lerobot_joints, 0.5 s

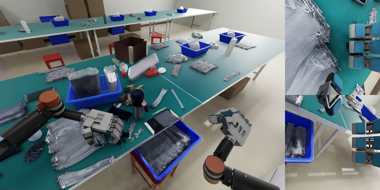R joints 118 -85 23 69 -68 -105 -44, 573 -413 99, 61 27 -75, -25 96 14, 41, tips -100 -62 138, -102 -116 138, -76 -133 134, -50 -149 131. L joints -136 -69 -48 63 59 75 86, 462 194 29, 1 7 -100, 38 -92 -6, 27, tips -100 67 135, -93 106 130, -67 122 128, -39 132 120. Torso joints 490. Base. Head 0 41. Camera 126 2 655, 75 0 -66, 0 -100 1
{"right_j1.pos": 117.7, "right_j2.pos": -84.7, "right_j3.pos": 22.8, "right_j4.pos": 68.6, "right_j5.pos": -68.1, "right_j6.pos": -105.3, "right_j7.pos": -44.4, "right_grip.pos": 29, "right_thumb_x.pos": -99.6, "right_thumb_y.pos": -62.0, "right_thumb_z.pos": 138.1, "right_index_x.pos": -102.1, "right_index_y.pos": -115.7, "right_index_z.pos": 137.6, "right_middle_x.pos": -76.5, "right_middle_y.pos": -132.6, "right_middle_z.pos": 134.4, "right_ring_x.pos": -50.3, "right_ring_y.pos": -148.8, "right_ring_z.pos": 131.4, "left_j1.pos": -136.3, "left_j2.pos": -69.5, "left_j3.pos": -48.0, "left_j4.pos": 63.3, "left_j5.pos": 59.2, "left_j6.pos": 75.4, "left_j7.pos": 86.4, "left_grip.pos": 19, "left_thumb_x.pos": -99.7, "left_thumb_y.pos": 67.2, "left_thumb_z.pos": 134.6, "left_index_x.pos": -93.2, "left_index_y.pos": 105.8, "left_index_z.pos": 129.6, "left_middle_x.pos": -67.3, "left_middle_y.pos": 121.6, "left_middle_z.pos": 128.3, "left_ring_x.pos": -38.8, "left_ring_y.pos": 132.5, "left_ring_z.pos": 120.3, "t1.pos": 490.0, "forward.pos": 0.0, "left.pos": 0.0, "turn_left.pos": 0.0, "pan.pos": 0.0, "tilt.pos": 41.1}

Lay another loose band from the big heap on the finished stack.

{"right_j1.pos": 117.7, "right_j2.pos": -84.7, "right_j3.pos": 22.8, "right_j4.pos": 68.6, "right_j5.pos": -68.1, "right_j6.pos": -105.3, "right_j7.pos": -44.4, "right_grip.pos": 30, "right_thumb_x.pos": -99.6, "right_thumb_y.pos": -62.6, "right_thumb_z.pos": 137.8, "right_index_x.pos": -101.6, "right_index_y.pos": -114.9, "right_index_z.pos": 137.2, "right_middle_x.pos": -76.0, "right_middle_y.pos": -131.8, "right_middle_z.pos": 134.0, "right_ring_x.pos": -50.2, "right_ring_y.pos": -148.8, "right_ring_z.pos": 131.3, "left_j1.pos": -135.9, "left_j2.pos": -69.5, "left_j3.pos": -48.7, "left_j4.pos": 63.1, "left_j5.pos": 59.9, "left_j6.pos": 75.5, "left_j7.pos": 86.1, "left_grip.pos": 8, "left_thumb_x.pos": -99.0, "left_thumb_y.pos": 72.1, "left_thumb_z.pos": 131.2, "left_index_x.pos": -85.2, "left_index_y.pos": 92.7, "left_index_z.pos": 119.2, "left_middle_x.pos": -59.3, "left_middle_y.pos": 107.5, "left_middle_z.pos": 117.2, "left_ring_x.pos": -32.4, "left_ring_y.pos": 119.8, "left_ring_z.pos": 108.4, "t1.pos": 490.0, "forward.pos": -0.1, "left.pos": 0.1, "turn_left.pos": 0.0, "pan.pos": 0.0, "tilt.pos": 41.1}
